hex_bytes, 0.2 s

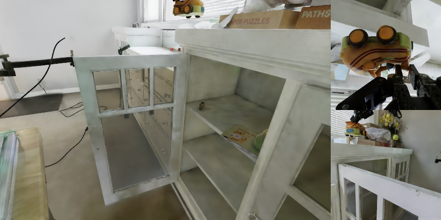R 38 -114 737, 50 69 52, -74 3 68, 17. Camera 377, 1 45 89, 100 -2 0

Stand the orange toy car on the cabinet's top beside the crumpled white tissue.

70C80F9708167AE813FFF
